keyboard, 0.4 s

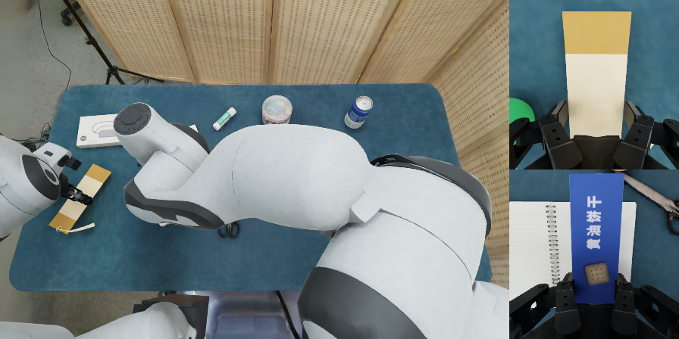R -207 734 254, 0 100 0, 39 0 -92, 38. L -518 789 224, 0 100 -1, 91 0 -41, 66. Camera 839, 1 93 37, 100 -1 0

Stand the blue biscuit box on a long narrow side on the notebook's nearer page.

R> f11 w1 x38 L> x14
